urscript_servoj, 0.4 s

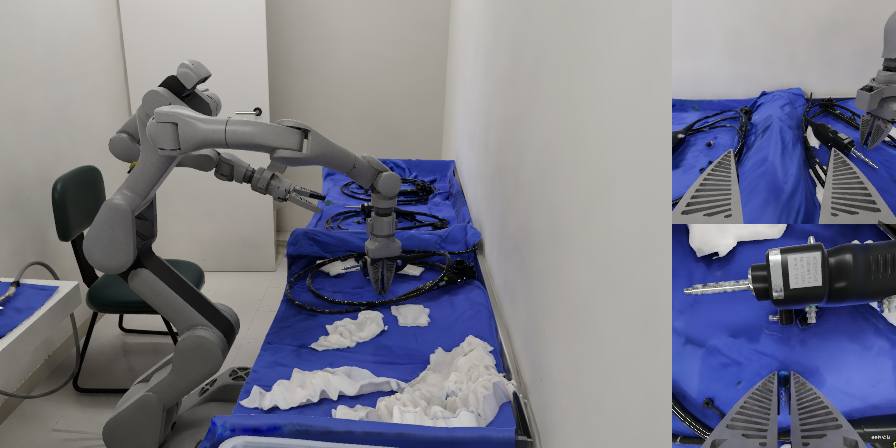R joints 41 -7 -121 -63 30 -26 60, 555 -27 16, 0 0 -100, 93 38 0, 13. L joints 127 -3 -9 -163 -6 17 -6, 342 260 182, 93 -1 -36, -1 -100 0, 119. Camera 577 -1711 835, -9 94 -34, 100 9 0
servoj([0.7199, -0.1238, -2.1163, -1.1064, 0.5297, -0.4482, 1.0462]) # right
rq_move(227) # right
servoj([2.2190, -0.0561, -0.1623, -2.8441, -0.0985, 0.2998, -0.1081]) # left
rq_move(2) # left

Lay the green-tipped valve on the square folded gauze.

servoj([0.7424, -0.1240, -2.1141, -1.0859, 0.5316, -0.4276, 1.0763]) # right
rq_move(238) # right
